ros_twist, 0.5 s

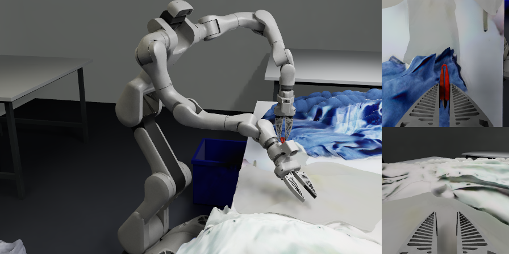R 751 -259 78, 76 -45 -47, -50 -86 1, 47. L 449 281 66, 3 -8 -100, -92 -38 0, 21. Base. Camera 1153 -1718 878, -50 80 -34, 85 53 0

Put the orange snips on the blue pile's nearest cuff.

right_twist: {linear: {x: 0.007, y: 0.002, z: 0.001}, angular: {x: 0.00, y: -0.01, z: -0.01}}
right_gripper: {position: 0.048}
left_twist: {linear: {x: 0.000, y: 0.003, z: -0.004}, angular: {x: 0.00, y: 0.00, z: 0.01}}
left_gripper: {position: 0.011}
cmd_vel: {linear: {x: 0.000, y: 0.000}, angular: {z: 0.000}}
